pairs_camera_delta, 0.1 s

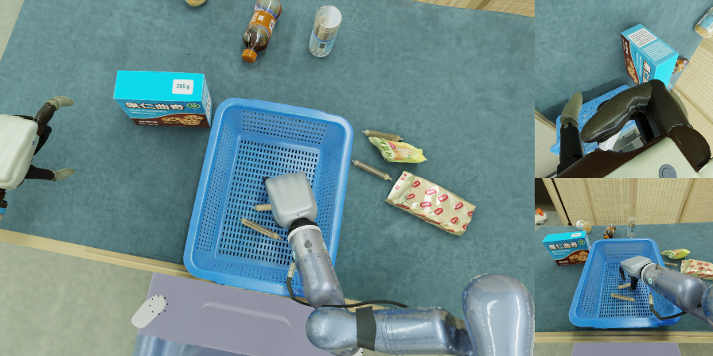R 14 56 792, -51 31 80, -25 -95 20, 42, tips -31 96 116, -48 130 135, -43 83 84, -52 90 63, -65 85 49. L -336 -67 647, 59 -17 79, 15 -94 -31, 106, tips 14 67 141, 28 160 148, 27 82 90, 50 87 92, 55 81 62. Camera 805, 3 -22 -97

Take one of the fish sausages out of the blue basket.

R: position x=+0 y=+2 z=+3 grip=-2 thumb thumb_x=+0 thumb_y=+0 thumb_z=+0 index index_x=+0 index_y=+0 index_z=+0
